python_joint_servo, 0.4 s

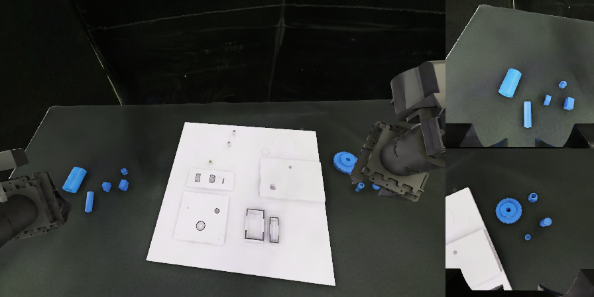R joints -5 95 81 -54 13 29, 346 -294 127, 34 -25 -91, -59 -81 0, 45. L joints 10 82 51 -13 1 1, 365 314 92, 71 12 -69, 16 -99 -1, 35. Camera 182 -21 533, 57 -1 -82, -7 -100 -4
right.servo_j([-0.083, 1.651, 1.411, -0.949, 0.218, 0.504])
right.gripper.move(0.045)
left.servo_j([0.180, 1.436, 0.895, -0.225, 0.013, 0.018])
left.gripper.move(0.035)

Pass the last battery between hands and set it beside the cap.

left.servo_j([0.191, 1.423, 0.944, -0.302, 0.034, 0.037])
